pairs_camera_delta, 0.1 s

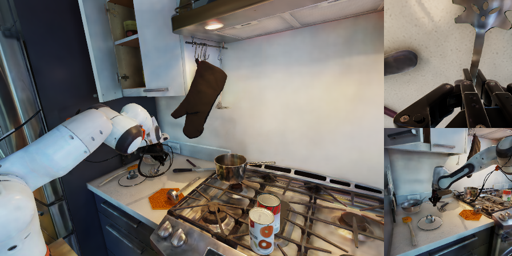R -197 237 1246, 17 87 46, -94 1 34, 11. Camera 573, -9 -97 -25

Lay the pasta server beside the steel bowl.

position x=-4 y=+6 z=+13 rotation rx=-1.3 ry=-1.1 rz=+0.8 grip=-11
